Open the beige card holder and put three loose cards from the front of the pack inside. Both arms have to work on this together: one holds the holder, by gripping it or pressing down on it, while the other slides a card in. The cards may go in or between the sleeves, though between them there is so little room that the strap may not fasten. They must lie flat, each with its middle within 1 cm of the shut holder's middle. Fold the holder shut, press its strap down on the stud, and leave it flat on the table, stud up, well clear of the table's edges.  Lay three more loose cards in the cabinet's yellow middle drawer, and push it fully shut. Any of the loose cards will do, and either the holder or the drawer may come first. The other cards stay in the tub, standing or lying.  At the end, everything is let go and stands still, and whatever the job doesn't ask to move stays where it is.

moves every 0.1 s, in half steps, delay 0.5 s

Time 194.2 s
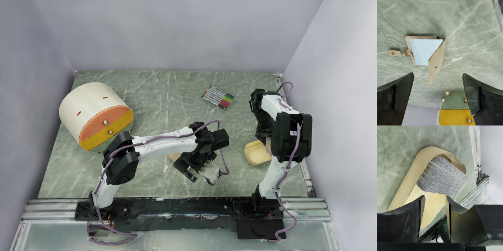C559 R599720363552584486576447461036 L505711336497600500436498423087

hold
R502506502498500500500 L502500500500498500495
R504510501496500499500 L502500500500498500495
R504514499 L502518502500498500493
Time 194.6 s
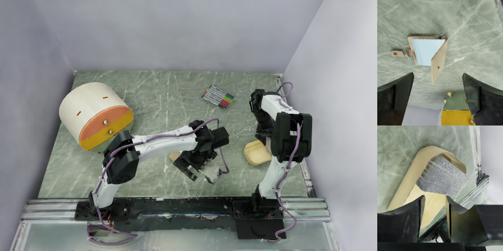C559 R599720362552584486576447461036 L506711336498600499435498424087

R504518499492500500500 L500536502500500500493
R504518499494500499500 L492544493500500500493
R502516500494500499500 L482550483498498502493
R502510502 L474536473511498494493
R502508502 L472516467522500481493
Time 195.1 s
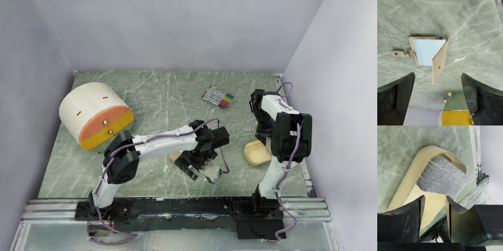C559 R599720362552584486576447462036 L506711337498600499435498424083

R502508502 L476496466536500468493
R502508502 L493476475548500455493
R503508503 L508478488553496450493
R503504503 L508490498553494450493
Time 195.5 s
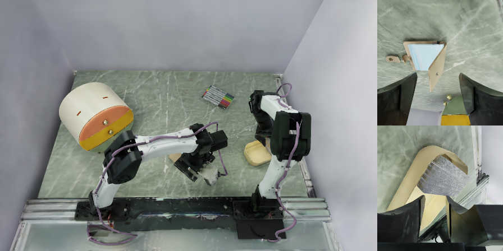C559 R599721362552584484576446463036 L504717336496600498435496424073

R503504503 L512494508539492463493
R501504504 L513494512537492463493
R501504506 L517490511537492463493
R501504506 L505494505538492465493
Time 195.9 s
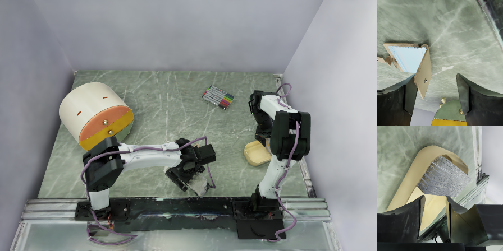C559 R599722362552584484576446463036 L497719328506599509433511426064

R501502506 L504490501536494466493
R501502506 L509486504535494464493
R499502504 L508488507537492461493
R501502504 L508486507530492467493
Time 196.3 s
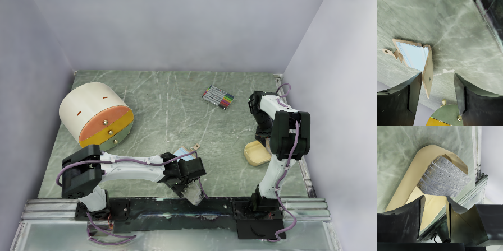C559 R599722361552583483576445464036 L497721327520594526436533430055

L510482510523490473493
L515476511516490478493
L511478512512492481495
L504482509509492486500
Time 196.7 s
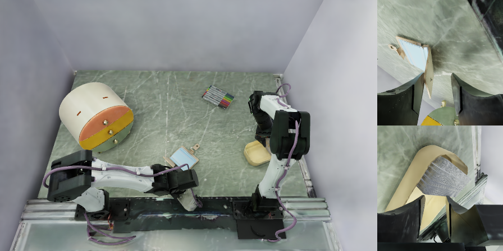C559 R599722361552583482576445465036 L495723325530588537439548437045

L502486508508494488500
L499488506506494490500
L499492504505496495500
hold
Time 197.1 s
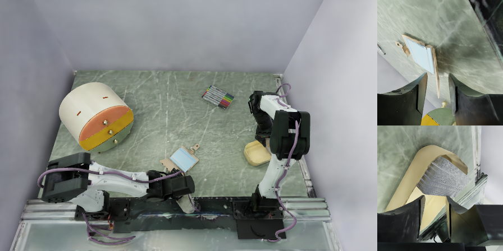C559 R599722361552583482576445465036 L496723325536582544443557441036

hold
hold
hold
hold
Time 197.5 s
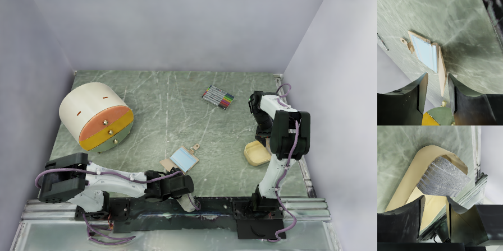C559 R599722361552583482576445465036 L496721326539579548448562441035

hold
hold
hold
hold
